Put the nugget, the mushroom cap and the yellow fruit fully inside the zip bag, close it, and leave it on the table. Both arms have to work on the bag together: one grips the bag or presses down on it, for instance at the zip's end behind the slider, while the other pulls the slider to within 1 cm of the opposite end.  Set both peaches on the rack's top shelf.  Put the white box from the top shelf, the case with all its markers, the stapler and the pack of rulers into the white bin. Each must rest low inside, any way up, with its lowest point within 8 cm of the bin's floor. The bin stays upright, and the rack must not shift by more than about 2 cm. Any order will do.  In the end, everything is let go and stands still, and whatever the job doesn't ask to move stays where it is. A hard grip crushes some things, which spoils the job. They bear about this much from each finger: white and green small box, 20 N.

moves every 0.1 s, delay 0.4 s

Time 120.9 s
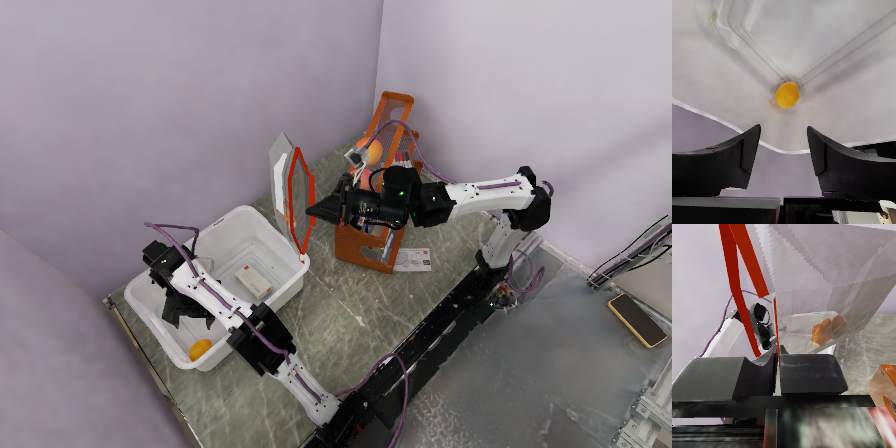C554 R485657375404503529527551582001 L410728333488599497599512497071

L505510492494503496500
L507509492495502496500
L508509492495501495500
L509509492495501495500
L508508493496501495500
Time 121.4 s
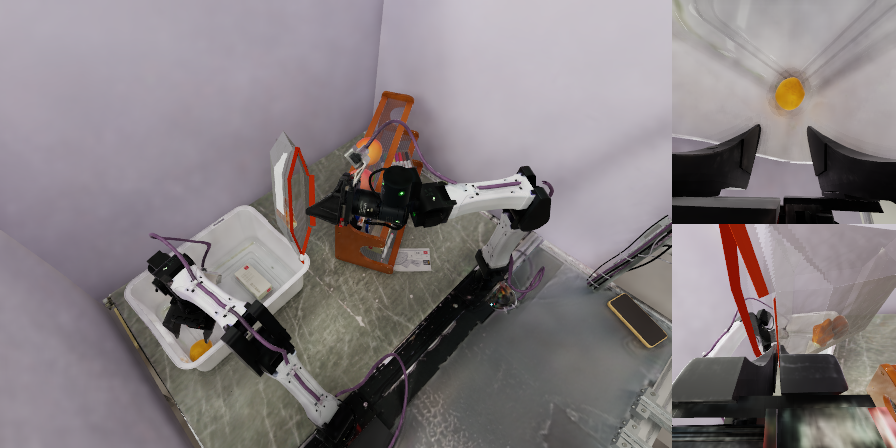C554 R485657375404503529527551582001 L408734330488599490599510486071

L507507494496501496500
L505504496498500497500
L504501497
L503499498
L502499499
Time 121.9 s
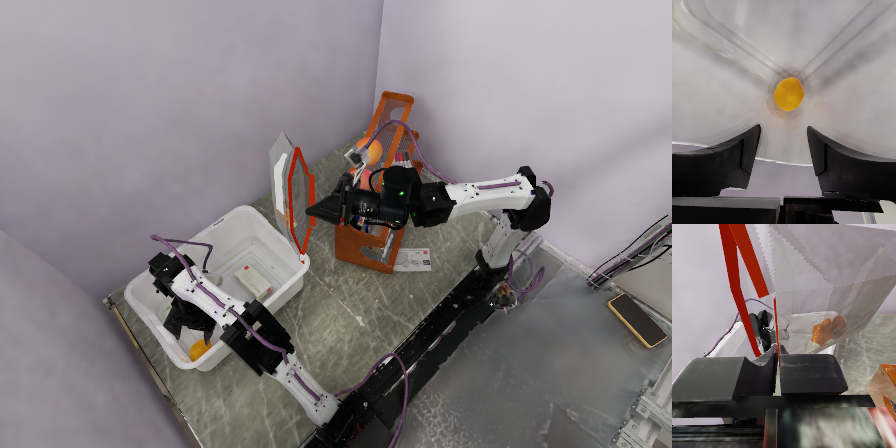C554 R485657375404503529527551582001 L409736329490599488599508485071

hold
hold
hold
hold
hold
